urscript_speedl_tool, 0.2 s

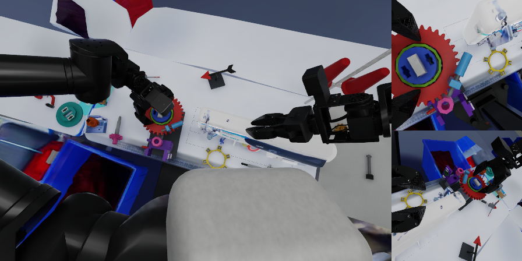R 169 558 127, -64 76 12, 60 39 70, 32. L -128 694 208, 20 97 -16, -66 1 -76, 91. Camera 863, 0 98 20, 100 0 0

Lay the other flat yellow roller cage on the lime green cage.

speedl(in_tool([-0.126, -0.063, 0.038, -0.32, -0.14, -0.02]), a=5) # right
rq_move(166) # right
speedl(in_tool([0.000, 0.000, 0.000, 0.00, 0.00, 0.00]), a=5) # left
rq_move(0) # left
